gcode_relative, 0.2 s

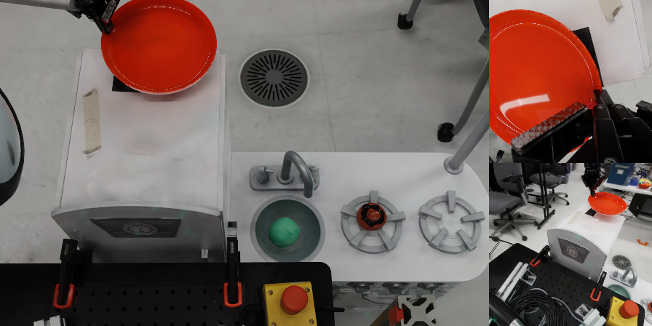R 672 94 78, -4 -20 -98, 26 94 -21, 2. Camera 91 -146 808, 43 1 -90, 3 -100 0

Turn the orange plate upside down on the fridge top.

G91 G1 X-15.5 Y-17.8 Z33.1 A10.9 B-2.9 C-0.8 S0.0
